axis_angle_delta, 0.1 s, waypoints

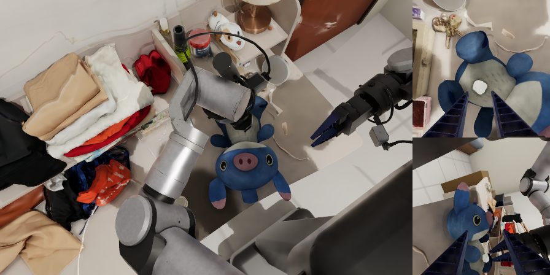R 198 -131 193, -9 96 -26, 23 28 93, 59. L 377 -21 147, 3 -41 -91, -100 -9 0, 39. Camera 172 228 854, 27 -18 -94, -55 -83 0

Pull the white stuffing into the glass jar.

right position: 0.0 0.1 0.1; rotation: -0.08 0.61 -0.79 0.5; gripper: 6.0
left position: 0.1 -0.3 -0.6; rotation: -0.98 -0.15 0.12 0.3; gripper: 3.8
